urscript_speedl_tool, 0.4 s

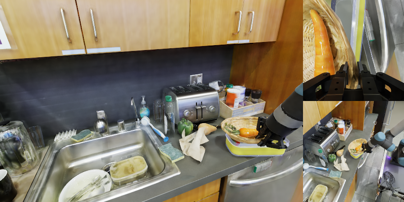R 409 375 484, -1 88 47, 4 47 -88, 13. Camera 485, -2 35 94, 100 6 0

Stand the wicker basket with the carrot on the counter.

speedl(in_tool([0.010, -0.034, -0.053, 0.01, -0.01, 0.00]), a=5)
rq_move(255)
